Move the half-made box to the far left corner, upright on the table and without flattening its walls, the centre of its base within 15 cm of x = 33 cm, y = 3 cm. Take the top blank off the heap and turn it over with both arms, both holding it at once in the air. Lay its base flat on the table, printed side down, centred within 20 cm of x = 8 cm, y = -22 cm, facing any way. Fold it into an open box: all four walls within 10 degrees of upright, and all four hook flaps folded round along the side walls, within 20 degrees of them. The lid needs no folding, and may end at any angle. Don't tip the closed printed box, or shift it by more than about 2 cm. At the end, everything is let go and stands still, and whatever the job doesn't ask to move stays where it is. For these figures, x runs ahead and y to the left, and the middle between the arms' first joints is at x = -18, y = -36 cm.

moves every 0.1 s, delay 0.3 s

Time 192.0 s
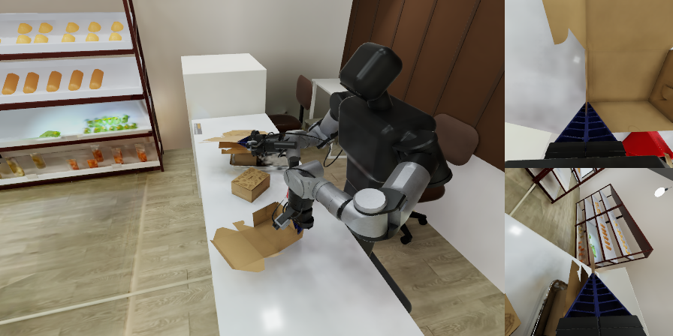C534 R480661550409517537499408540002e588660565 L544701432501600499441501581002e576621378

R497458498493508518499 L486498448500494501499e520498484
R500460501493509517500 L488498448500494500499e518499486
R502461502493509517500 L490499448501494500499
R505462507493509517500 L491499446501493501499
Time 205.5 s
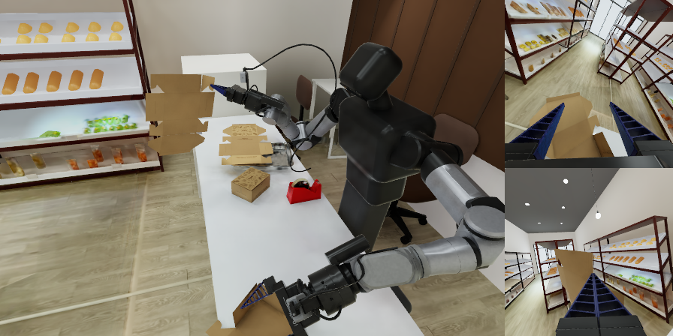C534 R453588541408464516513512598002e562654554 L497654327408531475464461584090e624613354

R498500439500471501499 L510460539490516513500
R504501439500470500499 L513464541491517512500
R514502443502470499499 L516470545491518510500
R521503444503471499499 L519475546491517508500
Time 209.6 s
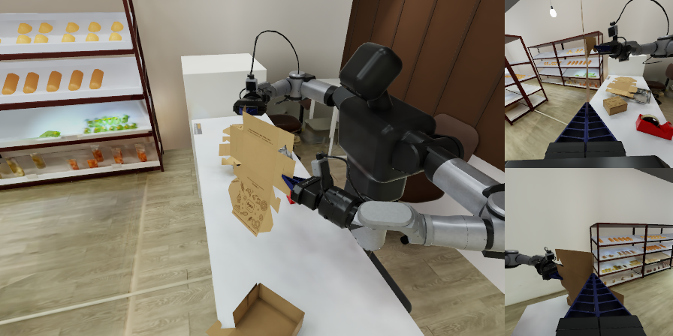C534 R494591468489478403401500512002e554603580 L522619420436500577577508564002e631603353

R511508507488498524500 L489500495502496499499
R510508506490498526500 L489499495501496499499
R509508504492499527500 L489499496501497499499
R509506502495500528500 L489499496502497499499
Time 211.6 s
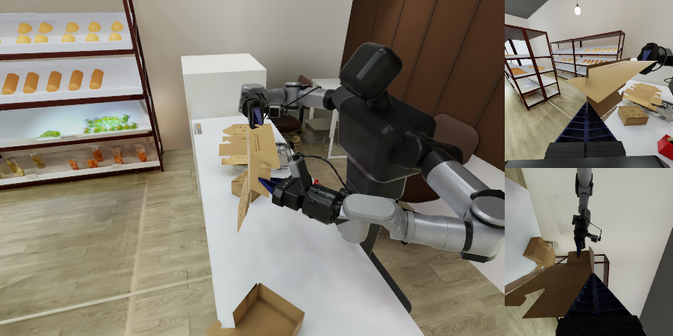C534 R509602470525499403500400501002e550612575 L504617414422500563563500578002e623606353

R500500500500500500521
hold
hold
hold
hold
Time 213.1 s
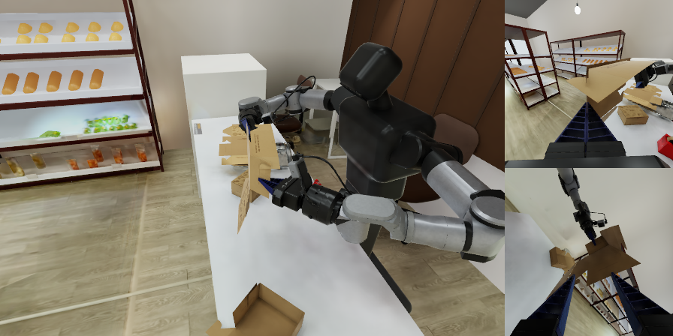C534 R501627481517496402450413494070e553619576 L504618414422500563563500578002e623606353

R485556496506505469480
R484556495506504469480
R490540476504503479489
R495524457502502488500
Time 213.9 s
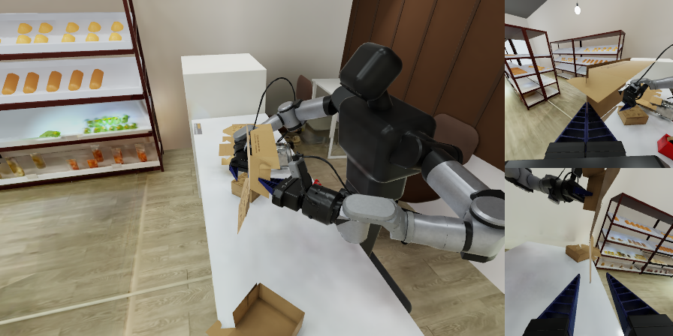C534 R492664469505500400405470495051e546632559 L504618414422500563563500578002e623606353

R501500499501499500463
R501501500500499500483
R500500500
hold
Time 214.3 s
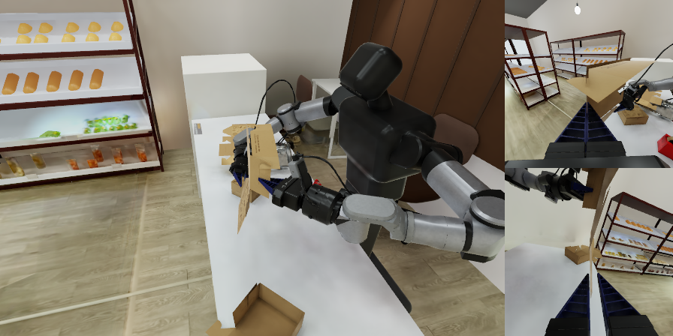C534 R492665463505500400405471495010e545633556 L504618414422500563563500578002e623606353

hold
hold
hold
hold
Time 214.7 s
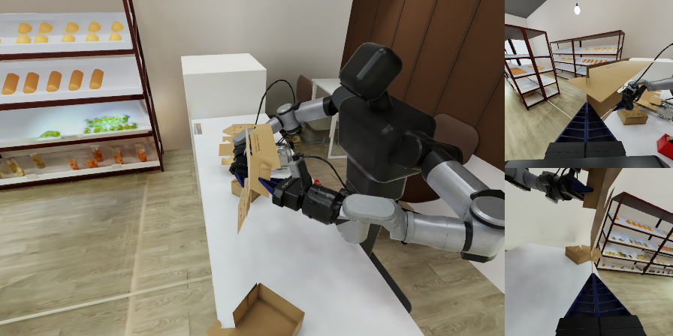C534 R492665463506500400405470494002e545633557 L504617414422500563563500578002e623606353

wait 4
R509499500501500497499
R519499501501500495499
R524497501500500494499
R525495501499500493499
R524492501500500493499
R523490501500500493499
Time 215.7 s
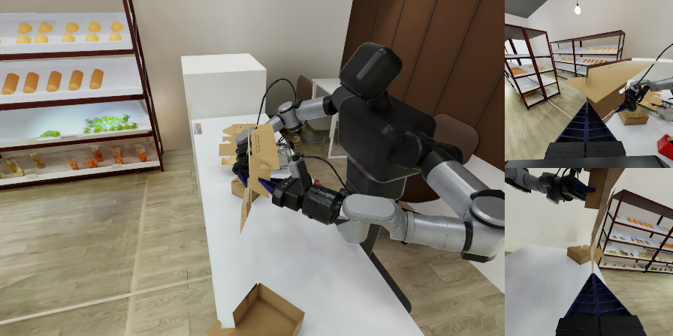C534 R496664463506501400403475494002e547632561 L504617414422500563563500578002e623606353

R521487501500499494499
R520486500500499494499
R517484500500500493499
R517483500500500493499
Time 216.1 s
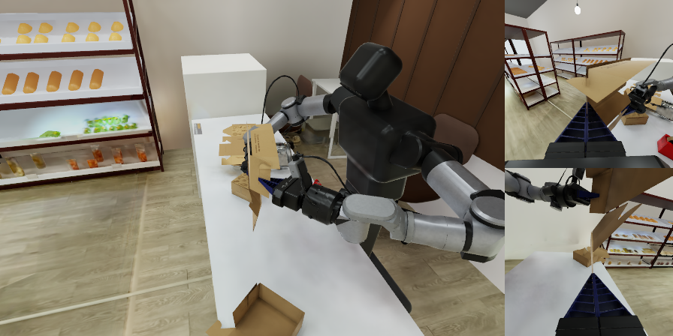C534 R505661463505501400401484494002e551629570 L504617414422500563563500578002e623606353

R514480500500500494499
R512479500500500494499
R509478500500500493499
R508477500500500493499
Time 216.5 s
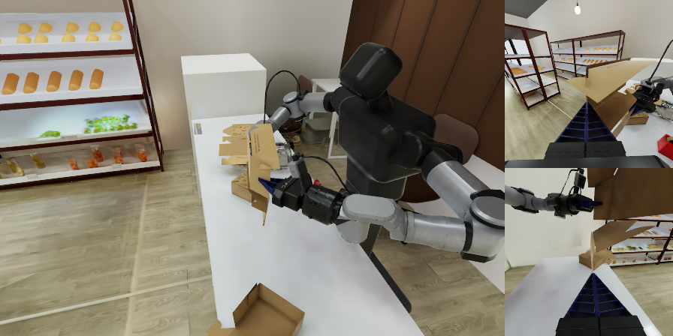C534 R512655463506501400400493494002e554624575 L504617414422500563563500578002e623606353

R504485500500500497499
R502494500
hold
hold
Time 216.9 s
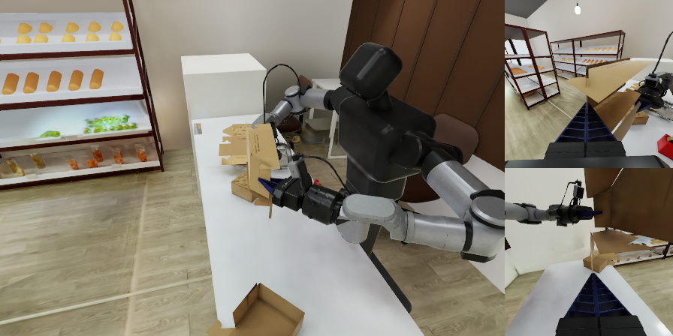C534 R515647464506500400400502494002e555619579 L504617414422500563563500578002e623606353

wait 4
R500500500500500500529
R500500500500500500529
R500500500500500500521
hold
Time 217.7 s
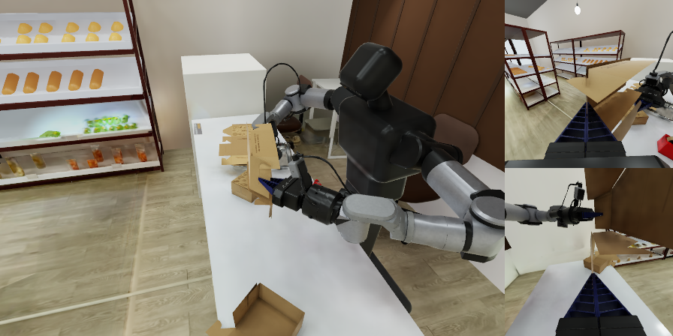C534 R516646464506500400400502494006e555618579 L504617414422500563563500578002e623606353

hold
hold
hold
R499500522
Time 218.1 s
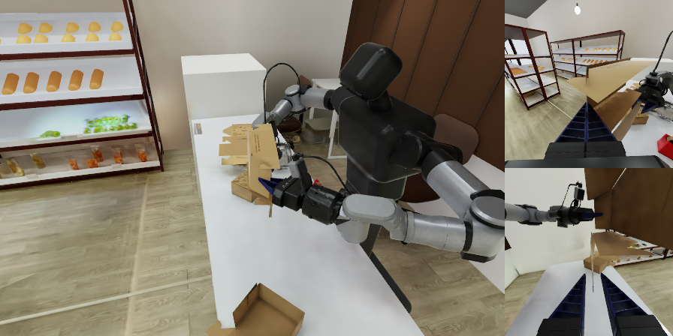C534 R516646464506500400400502494030e556618580 L504617414422500563563500578002e623606353

R497500545
R486490544500501500525
R480476531500501500525
R473462515500502502514
R470456505500502503500
R470452500
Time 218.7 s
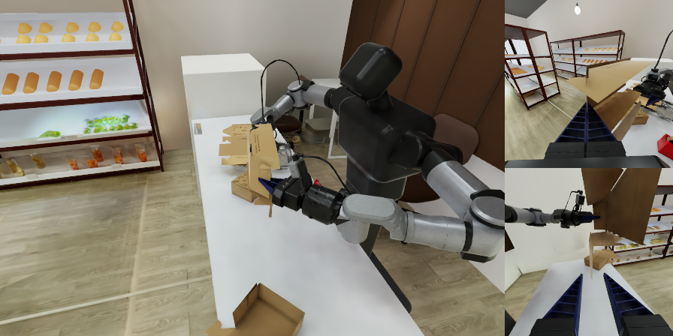C534 R513643478506500400400503494048e559613583 L504617414422500563563500578002e623606353

R469453501500501502500
R477465483500502502491
R486477464500501502491
R497491463500499501494
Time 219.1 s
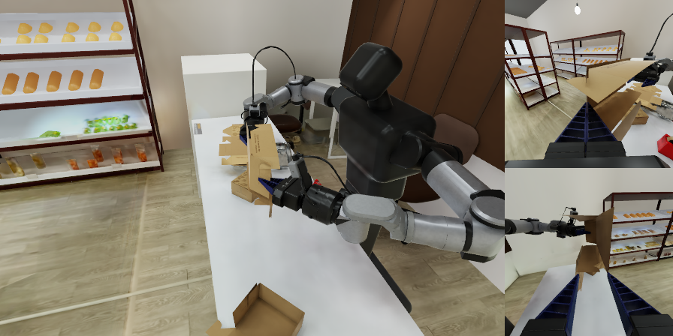C534 R502625480504500400400501496055e555607581 L504617414422500563563500578002e623606353

R500497472
R501502486501500500460
R502500494500499500460
R500501499500500500469
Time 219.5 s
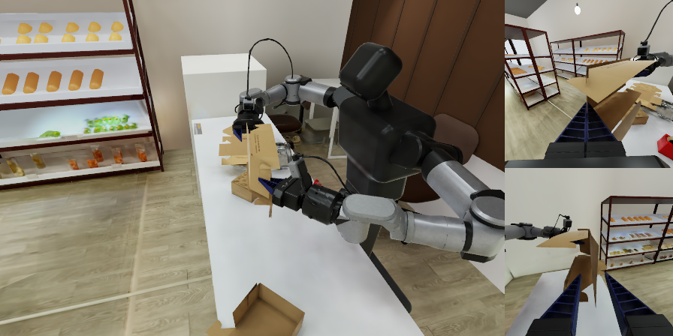C534 R496617469503500400400499497046e550605576 L504617414422500563563500578002e623606353

R500501500500500500489
hold
hold
hold
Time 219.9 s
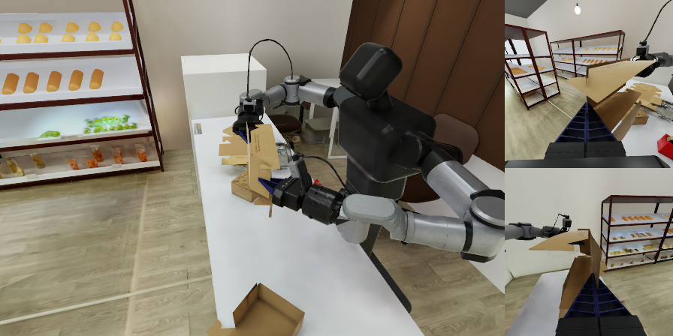C534 R497617467503500400400499497002e549606576 L504617414422500563563500578002e623606353

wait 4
R501513496502511493499 L503511498501493493499
R501525493503521487499 L506523497502487486499
R508532492506522483499 L509530497501485482499
R509533491507522482499 L510531497501485481499
R510532491510522483499 L511531498500486481499
R511531491511521483499 L511531498500487481499
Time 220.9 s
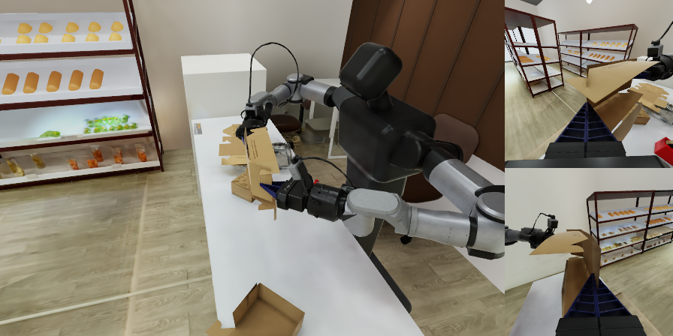C534 R496623465483504401402511517002e553604580 L505624413416510553552491585002e626602353

R512526491513520485499 L511526499499488482499
R513526491515520485499 L512527499499489482499
R515527492517517483499 L513529500499488479499
R517530492518514481499 L515532501498487476499
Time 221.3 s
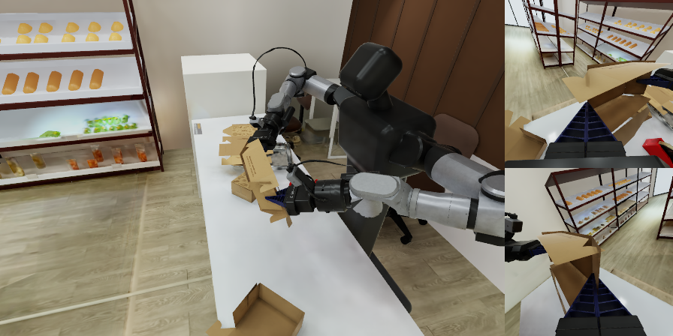C534 R498635462459522412416528546002e555597581 L509635412412531537532480592002e626593354

R516532494518511481499 L517532503498489475499
R516534494517508480499 L518533502499491475499
R515535494518506479499 L517535502500492474499
R514535494518506478499 L515535501499492473499
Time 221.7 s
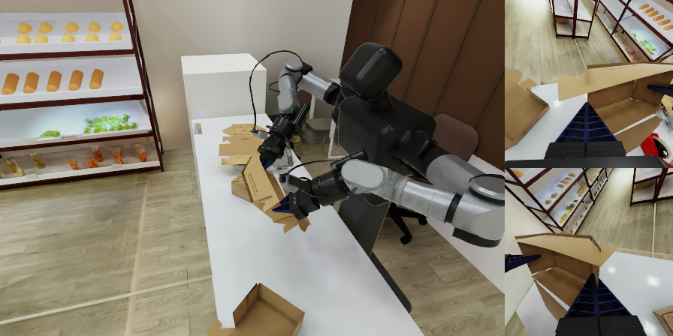C534 R505650458449558436443533575002e544586566 L517650412424562520504474597002e616595354

R513537493520506481499 L513536501497493474499
R512538492523506483499 L512537501496493475499
R512545493519503483499 L513545501497494477499e466528520
R511550494514501483499 L512550500498495478499e473531520
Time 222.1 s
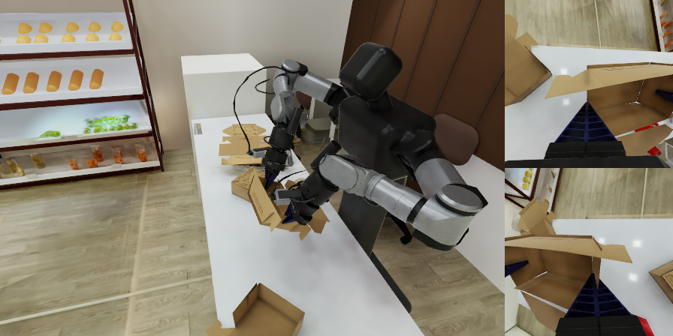C534 R513666456468586460460526588002e537583546 L525666413453587511483478596002e601603358

R512556497512501485499 L513555502498497481499
R511555497511501489499e501546462 L511555501497497484499
R510553497510501492499e505546465 L509554501496498487499
R509551496509501494499 L508553500496499489499
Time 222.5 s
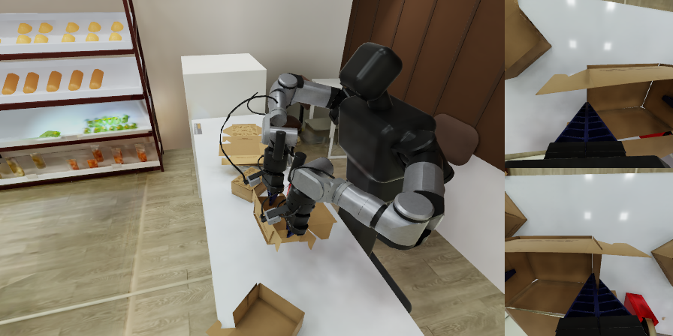C534 R518685454489598485467511594002e533592524 L531685414483598505471490595002e587614366

R505537497506501497499 L504539499497499494499
R502525499503501499499 L501526500498499498499
R499511499 L498511500
R501504500 L500504500
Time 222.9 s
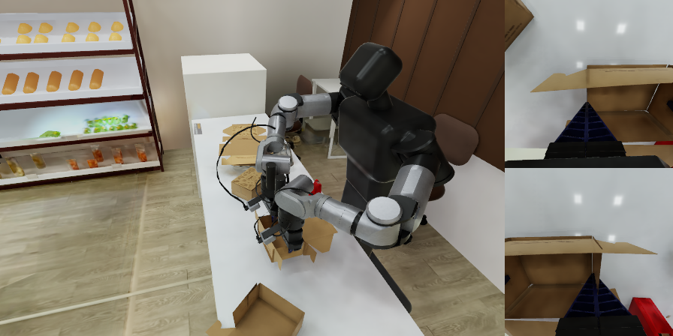C534 R522706453500600499468501595002e534608510 L535706415500600500469500595002e581623374

hold
hold
hold
R501499500500500500519 L499500500500500500519
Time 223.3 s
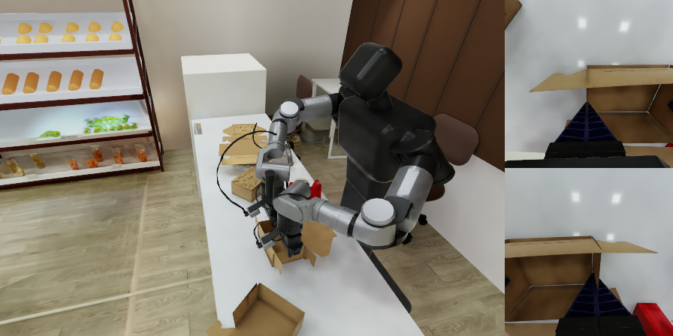C534 R522710453500600500468500595002e536612507 L535710415502600499469502595002e580626376

R501499500500500500519 L499500500500500500519
R500500500500500500514 L500500500500500500514
hold
hold
hold
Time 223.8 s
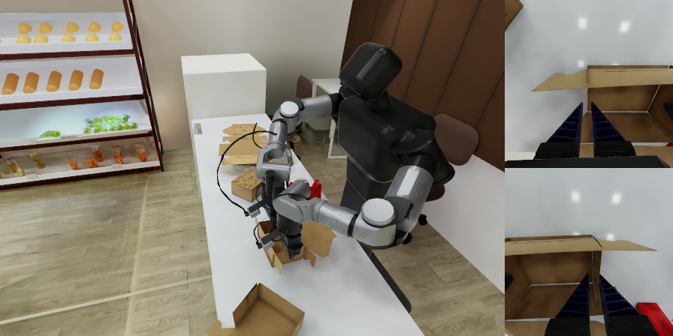C534 R522710453500600500468500595019e536612507 L535710414502600499468502595019e580626376

hold
R500489500 L500489500
R500478500 L500478500
R499465498 L498465499
R500458499 L499458500
R491471501494482503506 L494471493503517506506
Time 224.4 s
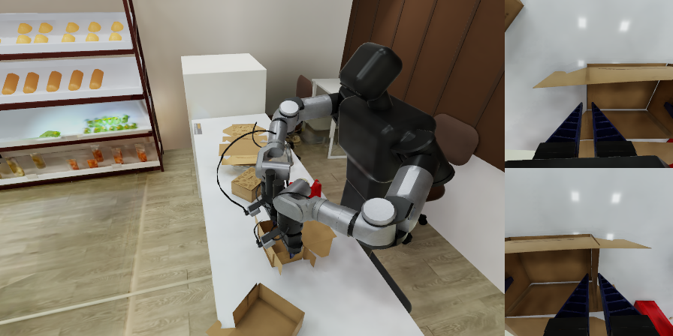C534 R522708453500600501468499595020e535610508 L535708415502600499469502595020e580625375

R484488504489465505506 L490488486506535511506
R483498509488460505500e493507538 L491498481506540511500
R484499508488460505500e496512538 L491499482506540511500
R485501507488460504500 L491500482507539511500
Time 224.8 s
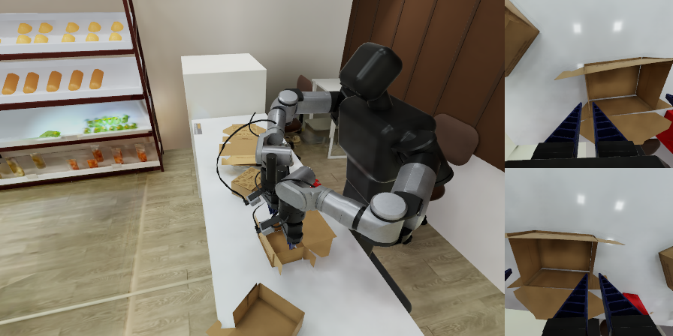C534 R519695454498600495451504587024e533603514 L533695413496600502487497599024e582618371

R484502506488460505500 L492502482507539511500
R483503508488461505500 L491503481507538511500
R483503508488461505500 L491503482506535510500e513509496
R489502505493479502500 L493502486504522506500e507509499
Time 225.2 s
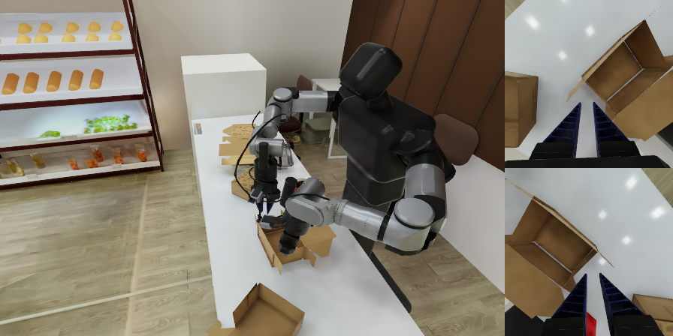C534 R512695457499597476409509541026e532606528 L529695407485597518548491587025e592616364

R488501505493478502500 L494502488505524506500
R485501506489465505500 L493502486507535510500
R487503506493478503500e503517502 L495503486504521506500
R494502503497493500500e502511500 L498502493502506502500
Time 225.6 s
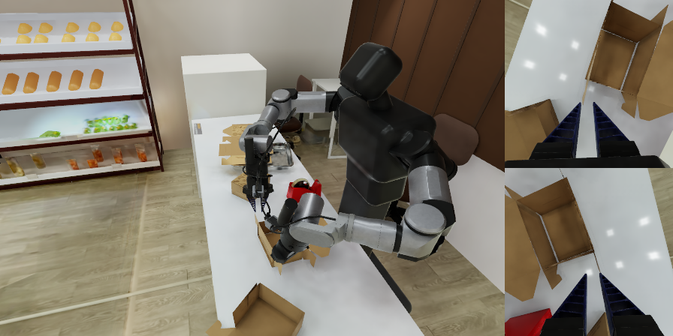C534 R507696459508593465400507494026e532610536 L526695401485593533584494555025e596618362

R500500497
hold
hold
hold
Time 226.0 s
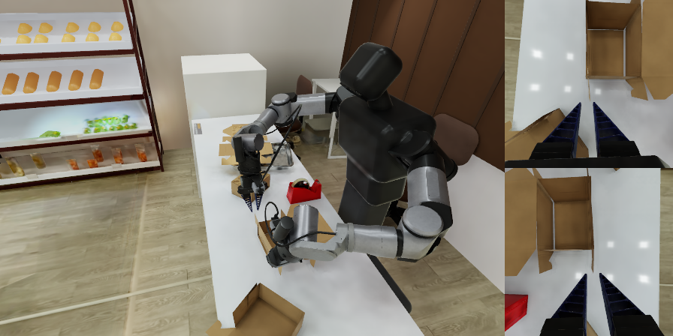C534 R503696461515591460405502469026e533615536 L524696397488591541595498532025e595620363

R502508496 L499508503
R503516493500501500500 L498515507
R504521492 L499520509
R503521493 L498521508
R502512496501501501475 L499513504499500500475
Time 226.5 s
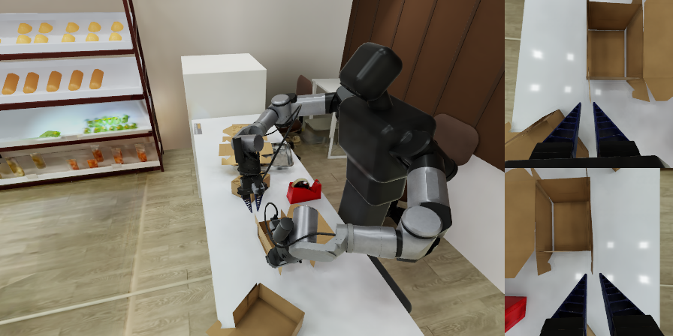C534 R504698460515590460405502469026e533616535 L523698398487590541595499533025e595621363

R501505500501501501475 L501505500499500500475
R500500500500500500488 L501500499500500500488
hold
hold
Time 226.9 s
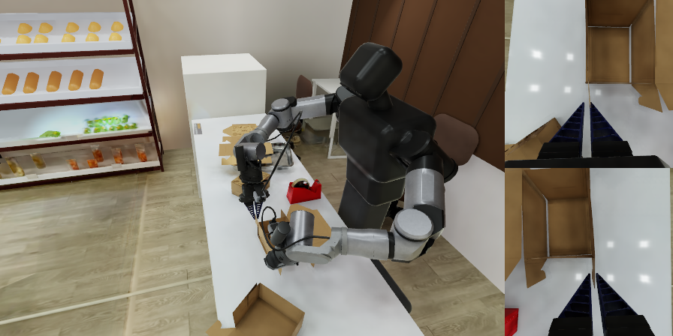C534 R505704457514591460405502470007e534619532 L523704401487590541595499532007e594624365

L500501498
hold
hold
hold
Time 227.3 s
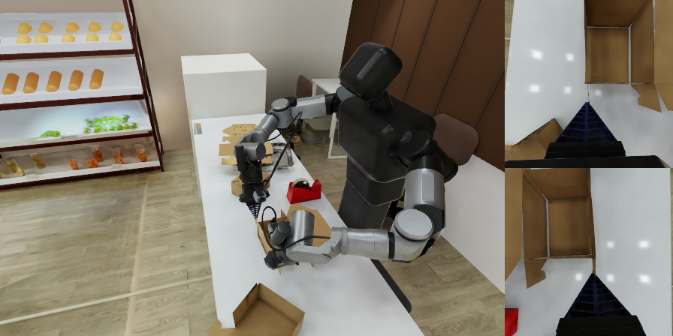C534 R505704457514591460405502470002e534619533 L523704401487590541595499532001e594624365

hold
R504500502500514500500 L505500501499486500500
R509500503500528501500 L509500503499472500500
R515502503501530501500 L514501507499470500500
R516502503501530500500e503502517 L514502508499470499500e523500491
R514502502501530500500e503506511 L512501510500470500500e517504495
R514502500500531500500 L511501511500470500500
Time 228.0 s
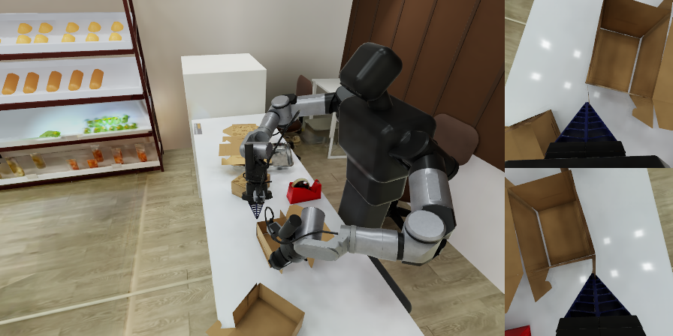C534 R506703457502590457400501498002e534617538 L524703402476590535582499558001e600623362

R513502498501531500500 L510500511500470500500
R514503498501531500500 L509501512499469500500
R513503497501531500500 L507501513499469500500
R512503496501531500500 L506501514500469499500
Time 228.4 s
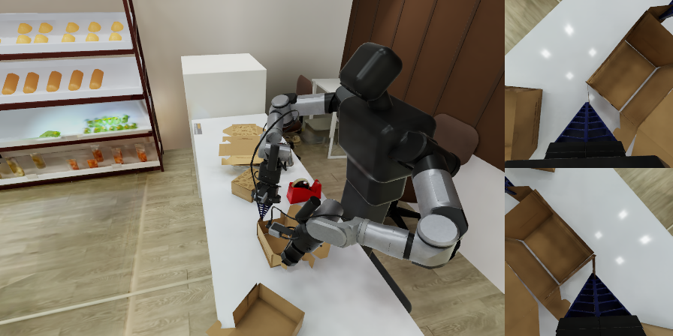C534 R511703456482590461410501544002e534618541 L527703405463590520546499589001e606624360

R509502494501531500500e505521471 L504501513500469499500
R507501493501532500500e507522467 L502500513500469500500
R504502496501519500514 L502500509500483500514e490520517
R501502500501504500509 L502501504500497499509e499508506
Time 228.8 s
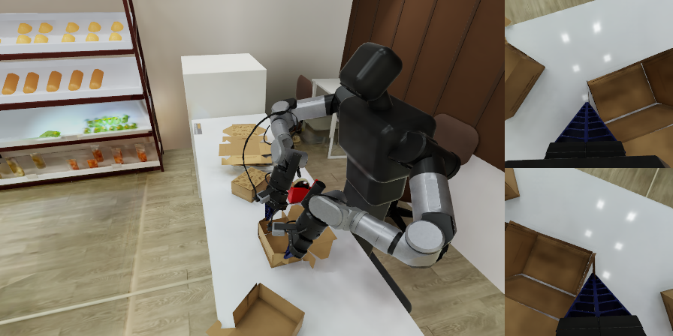C534 R515703453466590474440501580002e535623533 L529704409457590500500500600001e603632364

R500496501500500500505 L501496502501500499505
R501491501 L501490502
R500480500 L500478502
R500471499 L500470502
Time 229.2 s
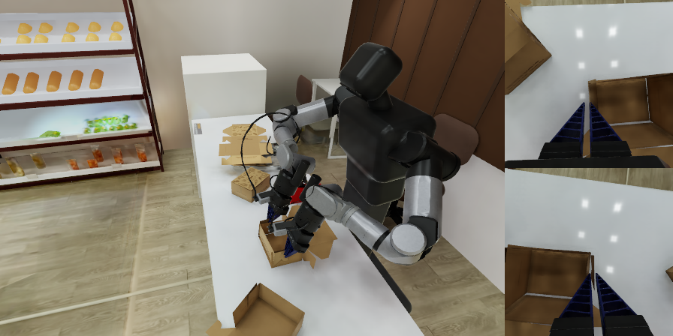C534 R516704452461591483459499591011e536627526 L529704411459591491479501598010e599638369

R506478504497518495517 L506477502505483500517
R514490511494537490517 L515489502509465498517
R519498513494542488510 L521496505511460496510
R519499513494542488500 L521497504512460496500e494502505
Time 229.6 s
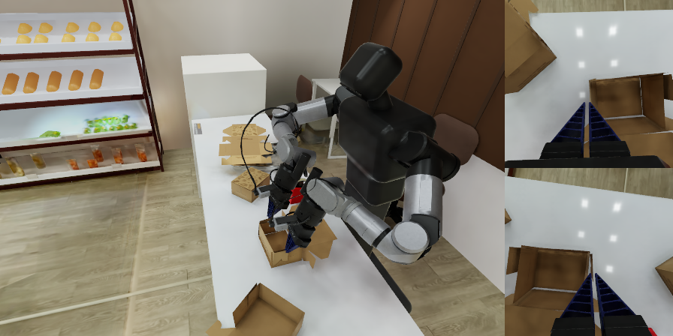C534 R516696453462591485465501594013e535624526 L530696410460591489473499596012e598636369

R518500513494543488500 L521498503512460496500e496498500
R518502513494543487500 L520498500510460496500
R519503513494542487500e502505512 L520500503511460496500
R519503513494543488500e501502517 L521502503512460495500
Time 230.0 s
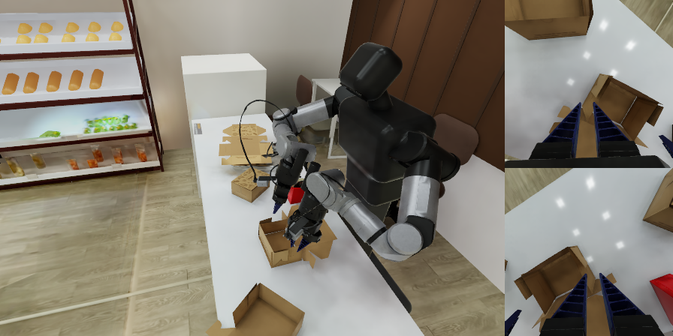C534 R523694459472596498527510596026e536628526 L539695410473595484423489564025e596639371

R516502514494543489500 L521502502511460495500e509496493
R518503514494542488500 L521501500511459496500e513497491
R511502509497524493500 L520501502511459496500
R504501502499505498500e495489508 L521501502511459496500
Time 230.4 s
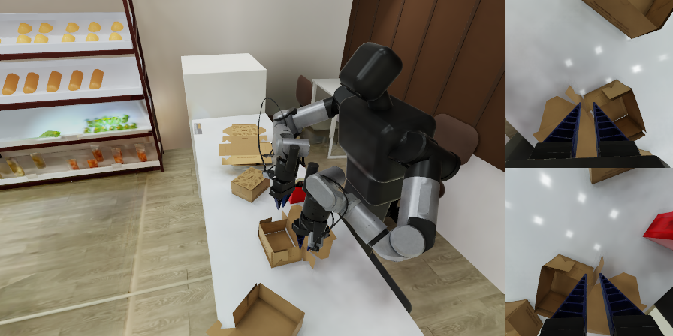C534 R530695465490599502581507559026e538630531 L547695410489599488401490506025e598641371

R501500498e493485504 L513501503507478498500e513500494
R498500501 L505500503503495499500e504495495
L500499502
L500499503
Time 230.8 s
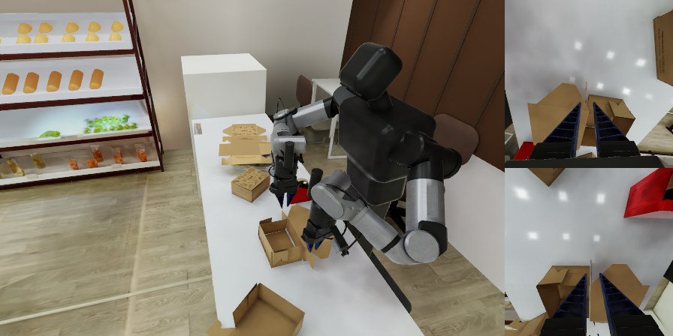C534 R534696468499600500594501533026e539632536 L555696410498600498413498451025e604642369

L500499503
L500499503
L500499503
L500499502
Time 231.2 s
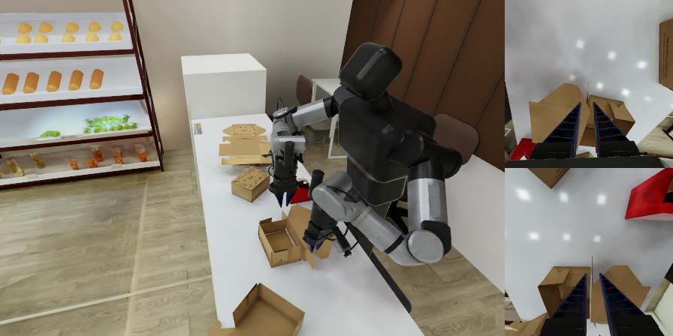C534 R533696468498600500594502533026e538631536 L555696410499600499414499448025e605641368

hold
hold
hold
R501508499500501500500 L500509499499501501500
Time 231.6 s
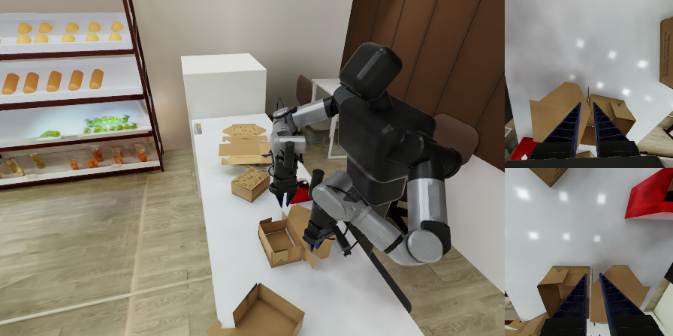C534 R534696468499600500594501533026e538631536 L555696411499600500414499449025e605640368

R502517498499502501500 L499518497
R504523499 L501523497500502500500e507493493
R505523499500501500500e501503500 L500522496500502501500e505489491
R504514499500501500475e499498499 L501513495499501500475
R500504501501501501475 L501505497499500500475
R499500500500500500488 L500501498500500500488
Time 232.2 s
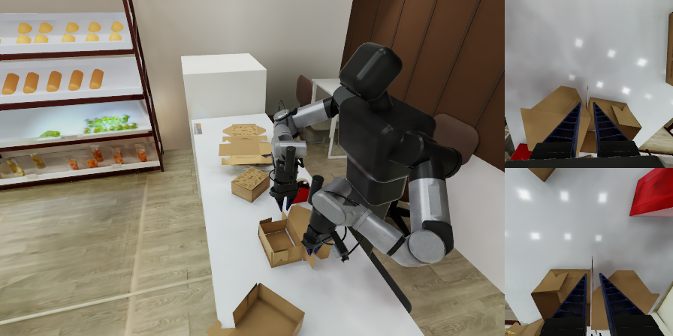C534 R534702467497600498595503532026e539633537 L555702410497600500413497451025e607640367

hold
hold
hold
hold
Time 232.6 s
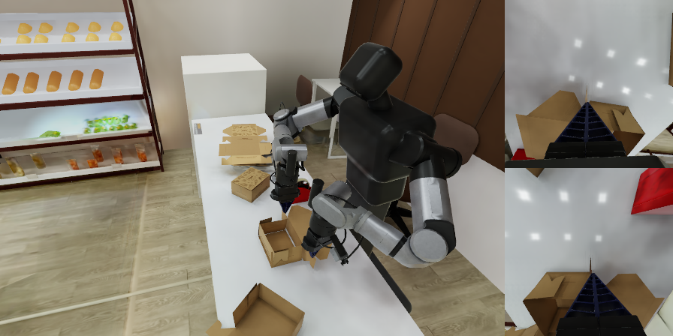C534 R535704467497600499595503531002e539632537 L555704410497600499413497451002e608639366

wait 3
R496500499501488500500 L495500497499513499499
R492500497501477500500 L491500495499527499499
R490499495501474500500 L488500496499532499499
R490500495501473500500 L488500497499532499499e483482497
